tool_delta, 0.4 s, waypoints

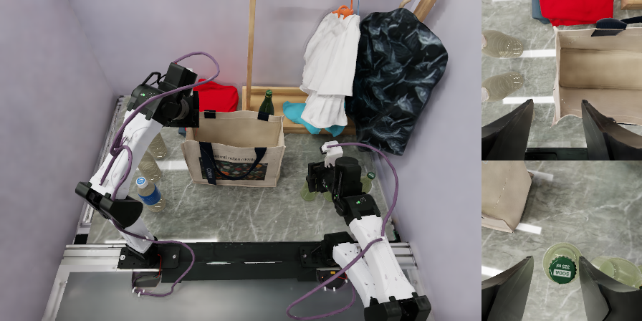R 265 803 413, -20 57 80, 97 0 24, 55. L -165 638 512, -3 77 64, 100 4 0, 56. Camera 961, 1 86 51, 100 -1 0

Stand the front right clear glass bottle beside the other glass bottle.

R515500487500500500501 L500500500500500500501
